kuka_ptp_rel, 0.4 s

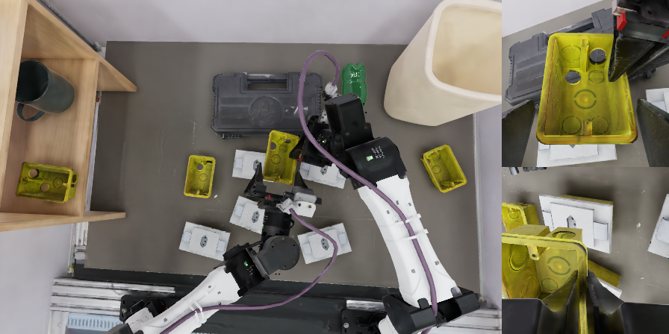R joints 20 122 118 -59 -19 37, 429 -59 170, 28 46 -84, -13 -85 -51, 6. L joints -56 104 65 27 -49 7, 380 -21 195, 98 -11 -15, -15 -95 -27, 88. Camera 314 -1 861, 11 6 -99, 4 -100 -6

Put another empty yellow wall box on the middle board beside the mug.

R: PTP_REL {A1 0.00, A2 -0.04, A3 -0.04, A4 0.01, A5 -0.02, A6 0.05}
R: GRIP(0.0)
L: PTP_REL {A1 0.27, A2 0.05, A3 -0.07, A4 0.20, A5 0.03, A6 0.00}
L: GRIP(46.8)
